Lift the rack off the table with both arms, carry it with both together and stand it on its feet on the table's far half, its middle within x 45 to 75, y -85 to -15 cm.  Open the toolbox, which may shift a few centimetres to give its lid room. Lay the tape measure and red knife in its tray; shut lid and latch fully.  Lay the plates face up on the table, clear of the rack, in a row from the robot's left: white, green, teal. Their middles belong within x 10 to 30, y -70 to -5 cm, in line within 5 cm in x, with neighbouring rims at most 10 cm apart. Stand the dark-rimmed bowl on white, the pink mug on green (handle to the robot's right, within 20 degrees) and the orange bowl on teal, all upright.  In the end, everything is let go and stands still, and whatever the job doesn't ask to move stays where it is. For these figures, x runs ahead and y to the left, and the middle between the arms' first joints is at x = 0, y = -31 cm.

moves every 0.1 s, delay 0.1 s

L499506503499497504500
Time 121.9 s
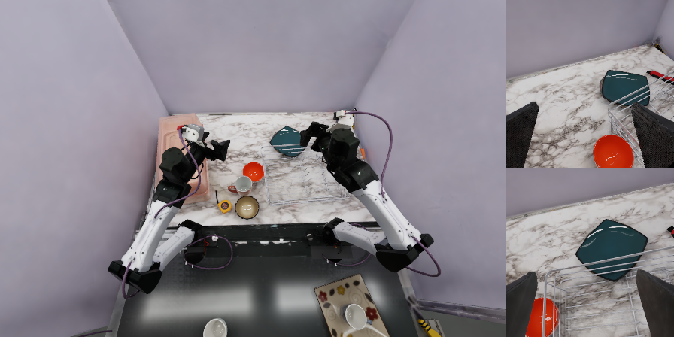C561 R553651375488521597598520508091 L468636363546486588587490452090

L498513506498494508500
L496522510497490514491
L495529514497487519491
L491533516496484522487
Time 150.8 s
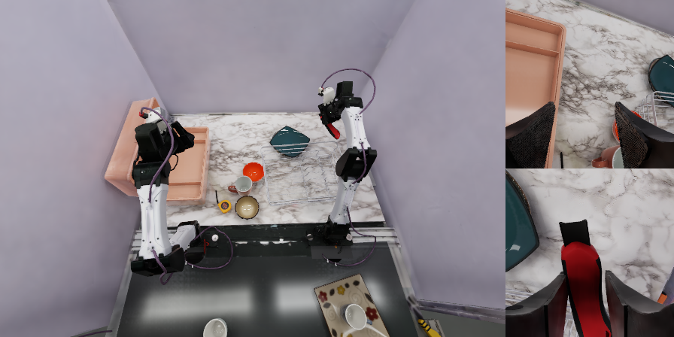C561 R588698430486580558586481547033 L434645370506529595591460507058

R447442484507498521490 L526513495503504483505
R456442485508498517490 L519510497502503487505
R454445483506498518490 L519509497503503486500
R457447483505499518490 L519509498502503486500
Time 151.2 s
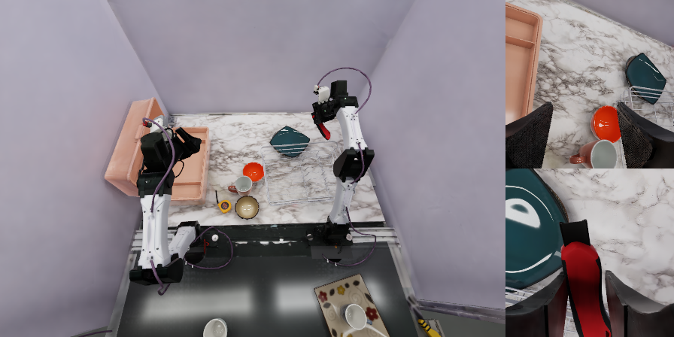C561 R577696428477579557588493547033 L440647367512525596586449502063

R451448482504499521490 L524515495502504483500
R445447482504498523490 L525515492501505482500
R443448482503497523490 L524514492502505482500
R442449482502497524490 L524514492501505481500
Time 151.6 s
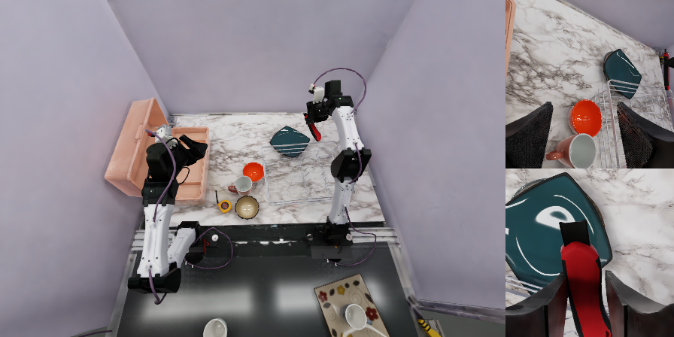C561 R563695425465577553589509545033 L447652362521519596576435496063

R442450482501497524490 L524515492501506481500
R446452483500498524490 L523515492500506481500
R445453484500497524490 L521515492499506481500
R445455484501497525490 L521514491499506481500
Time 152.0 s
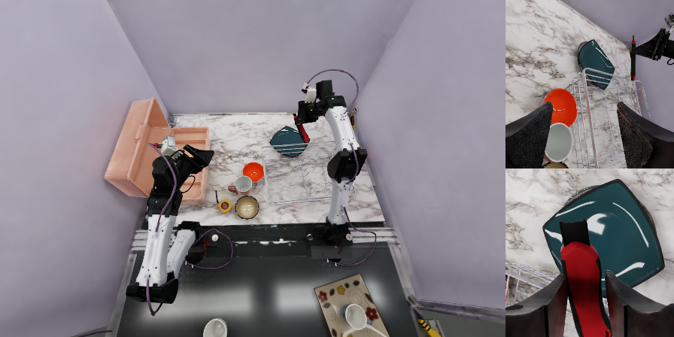C561 R549692422452574548586527544033 L453657357530513595563423490063

R445457486502496525490 L521515491498506482500
R444459485502496525490 L521517490498507482500
R444455481503495526490 L520517490497507482500
R447447480506495526490 L517517491497507483500
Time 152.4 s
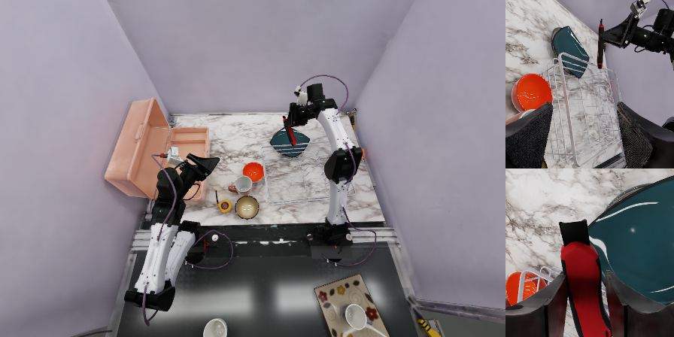C561 R534696419441569541580544540033 L458661351538505592548413485063

R461441484509495521490 L512512497497505488500
R461434483510494522490 L512513496497505488500
R473433487512495518490 L509508499498504491500
R467438480509494520490 L512514495497506489500
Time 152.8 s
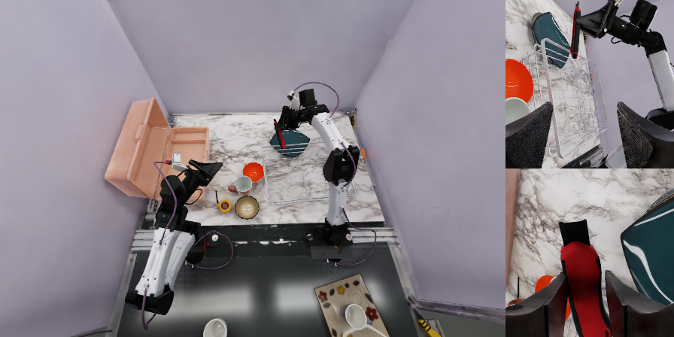C561 R525696416433563539574555539033 L461664349543502590537408484063

R461440475507493521490 L513515494496506488500
R454441470505491524490 L513518493496507488500
R463441474506491521490 L510513496497505492500
R462439472506491522490 L507510498497504492500
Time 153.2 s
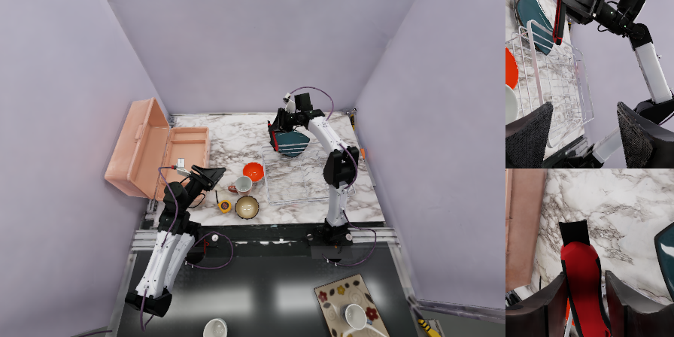C561 R514695411424555534565566538033 L465669346550498587525404484063

R466438473506491522490 L507509498497503493500
R462439466504489523490 L506510499497503495500
R469438471505490520490 L505509501497502497500
R467438467504489521490 L502507504
